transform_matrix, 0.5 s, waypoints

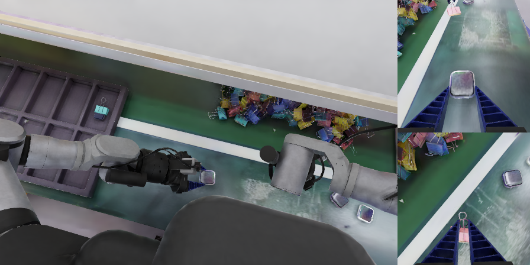R 344 -239 70, 24 -38 -89, -75 -65 8, 17. L 259 44 45, 14 -80 -58, -99 -17 0, 45. Camera 130 26 876, 31 8 -95, 25 -97 0
right matrix: 0.613 -0.753 0.240 0.344 -0.655 -0.653 -0.379 -0.239 0.442 0.075 -0.894 0.070; gripper: 0.017
left matrix: 0.096 -0.986 0.138 0.259 -0.571 -0.168 -0.804 0.044 0.816 -0.001 -0.579 0.045; gripper: 0.045

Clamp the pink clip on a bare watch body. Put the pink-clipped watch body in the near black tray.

right matrix: 0.510 -0.850 0.132 0.290 -0.782 -0.523 -0.338 -0.179 0.357 0.069 -0.932 0.069; gripper: 0.000
left matrix: 0.098 -0.985 0.142 0.250 -0.567 -0.173 -0.805 0.016 0.817 -0.002 -0.576 0.043; gripper: 0.000
